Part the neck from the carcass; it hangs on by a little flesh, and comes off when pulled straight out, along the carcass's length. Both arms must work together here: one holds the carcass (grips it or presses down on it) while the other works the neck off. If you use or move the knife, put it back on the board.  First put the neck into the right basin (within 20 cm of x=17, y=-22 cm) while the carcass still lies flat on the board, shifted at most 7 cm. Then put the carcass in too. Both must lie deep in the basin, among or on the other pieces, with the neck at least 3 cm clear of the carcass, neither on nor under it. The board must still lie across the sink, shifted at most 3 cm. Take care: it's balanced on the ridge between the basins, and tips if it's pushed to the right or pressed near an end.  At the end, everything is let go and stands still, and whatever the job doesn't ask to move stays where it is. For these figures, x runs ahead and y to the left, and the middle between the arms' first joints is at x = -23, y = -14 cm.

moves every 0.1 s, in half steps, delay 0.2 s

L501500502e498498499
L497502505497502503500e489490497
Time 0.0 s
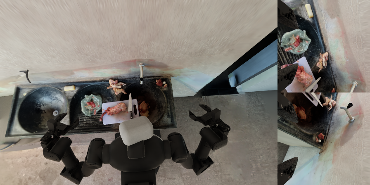C571 R596755309461558571589503546093e591766212 L376753294525558578595502469093e395765199

L494504510493504506500e477478492
L496508516491506506500e466466488
L497514519489508507500e460456488
L496518524486508510500e452446490
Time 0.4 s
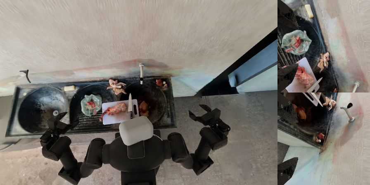C571 R596755309461558571589503546093e591766212 L375754297525561575594504466093e391760198

L499520527482510511500e443436495
L508526529480512511500e440426501
L514534529480514511500e440422508
L522542527478516510500e442418515
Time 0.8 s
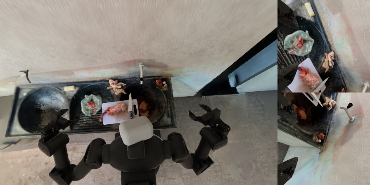C571 R596755309461558571589503546093e591766212 L375757302525569568592506460093e382751197

L528550526475514509500e441414528
L535556522473514509500e444412540
L543562513472516510500e451416550
L548566508471516508500e458422561
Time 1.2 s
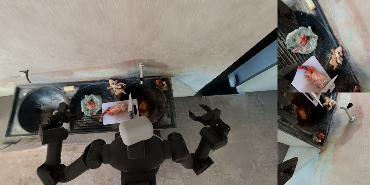C571 R596755309461558571589503546093e591766212 L380765308526579555587505451093e371735200

L554570500470514506500e464428567
L556570491471512508500e471436572
L556566485473512507500e480446574
L555562479474512505500e487458574
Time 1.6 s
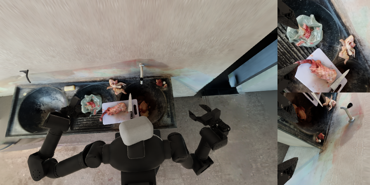C571 R596755309461558571589503546093e591766212 L392780309526591533581498441093e362719214

L552556476476512504500e492466570
L549552473478510504500e497474567
L541542475481508505500e499482558
L534534479485508504500e501488549
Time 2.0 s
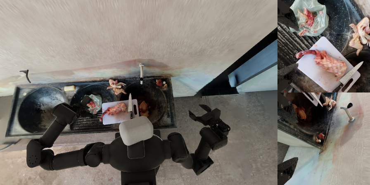C571 R596755309461558571589503546093e591766212 L403792304525595516577490436093e360711227

L524524483490506503500e501494535
L515516488494504500500e501498518
L507506494e501498510
hold
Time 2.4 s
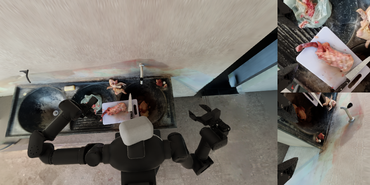C571 R596755309461558571589503546093e591766212 L408796301524597508574487434093e360709234

hold
hold
hold
R501500502e502498499
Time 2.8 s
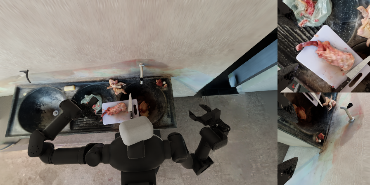C571 R596755309461558571589503546093e591766212 L408797300524597507574486434093e360709235

R500498506500496494500e511492501
R497496513499490488500e523484500
R495494520498484484500e534474503
R491494527499480480500e543466505
R484492535500476477500e549458506
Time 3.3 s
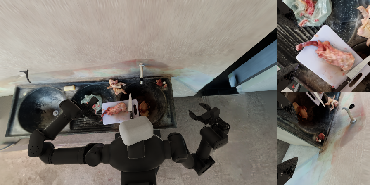C571 R595754311461561569585497552093e596762213 L408797300524597507574486434093e360709235

R473490540502472475500e556448510
R464490545501468473500e560438515
R449492549501464473500e564428522
R433494551504460474500e564420531
